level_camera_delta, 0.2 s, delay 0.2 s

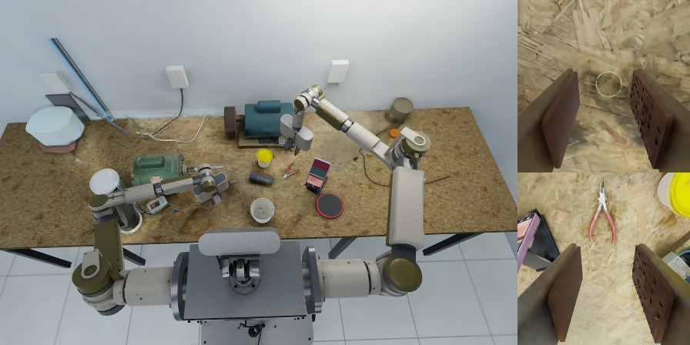R 134 1071 682, 0 100 1, -70 0 72, 34. L -224 1248 524, 0 100 0, -84 0 -54, 34. Camera 1272, -2 88 47, 100 2 0

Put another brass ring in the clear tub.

R500500500500500500501 L497504499500500500499
